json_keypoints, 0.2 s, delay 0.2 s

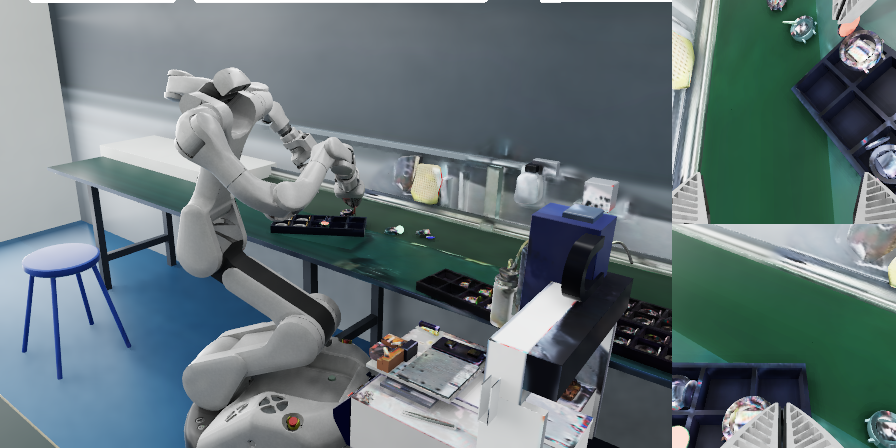R 268 387 117, -11 72 -69, 98 20 5, 2. L 115 504 163, 54 28 -79, -31 -81 -50, 119. Camera 921 -1608 806, -32 88 -34, 94 34 0
{"right": {"points": [281.2, 300.3, 199.6, 256.7, 384.3, 116.7, 278.5, 388.8, 117.8]}, "left": {"points": [49.6, 470.0, 257.9, 93.3, 447.6, 128.3, 136.4, 559.6, 197.7]}}

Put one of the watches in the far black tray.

{"right": {"points": [234.5, 344.3, 186.4, 206.1, 427.4, 104.0, 225.3, 432.9, 105.3]}, "left": {"points": [49.6, 469.9, 257.8, 93.5, 447.5, 128.3, 136.6, 559.6, 197.7]}}
